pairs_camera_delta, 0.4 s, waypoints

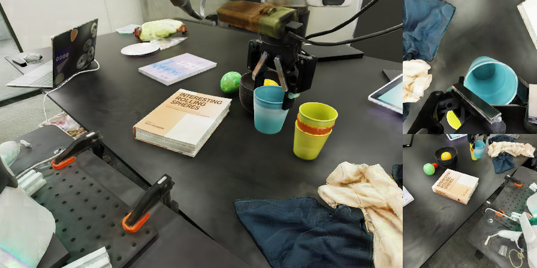R 142 -71 489, 3 81 59, -50 -50 71, 78. Camera 401, -2 -81 -59

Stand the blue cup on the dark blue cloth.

position x=-12 y=+72 z=+44 rotation rx=+0.0 ry=-1.2 rz=-1.0 grip=-40
